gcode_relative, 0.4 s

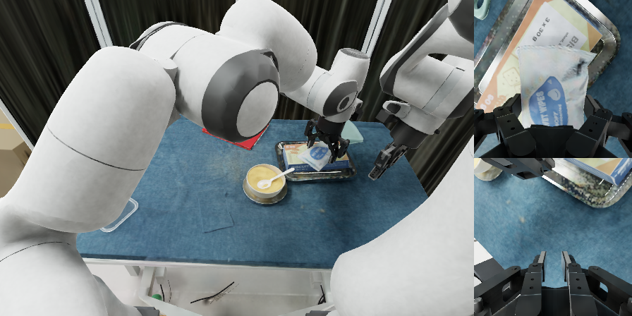R 388 -396 126, -19 32 -93, 55 -75 -37, 20. L 505 -271 84, 0 0 -100, -77 -64 -1, 75. Camera -129 4 686, 71 -1 -71, 1 -100 2

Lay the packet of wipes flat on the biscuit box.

T1 G91 G1 X-12.5 Y0.7 Z1.3 A-4.9 B-2.2 C6.4 S20.4
T2 G91 G1 X22.2 Y-2.4 Z-4.1 A0.1 B0.1 C-10.2 S35.3
